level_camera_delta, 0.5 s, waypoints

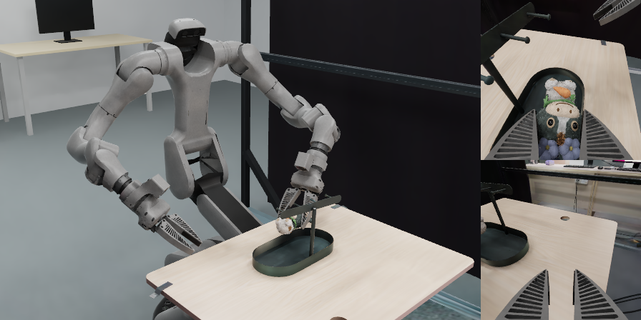R -130 726 1310, 76 57 -30, -37 0 -93, 39. L 159 754 1513, -38 71 -59, -84 0 54, 71. Base. Camera 849, 0 34 94, 100 0 0

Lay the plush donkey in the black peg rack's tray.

R500500500500500500501 L512502503500498501489 B500500500
